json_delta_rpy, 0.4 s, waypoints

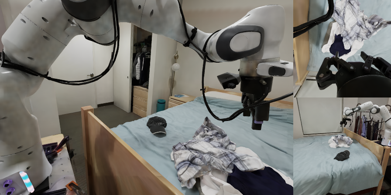R 626 -465 321, 18 -12 -98, 89 44 12, 88. Camera 90 -509 487, 64 73 -26, 76 -64 7

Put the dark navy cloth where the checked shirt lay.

{"arm": {"position": {"x": -38.7, "y": -58.5, "z": -93.4}, "rotation": {"roll": 2.5, "pitch": -8.5, "yaw": -21.8}, "grip": 0.99}}
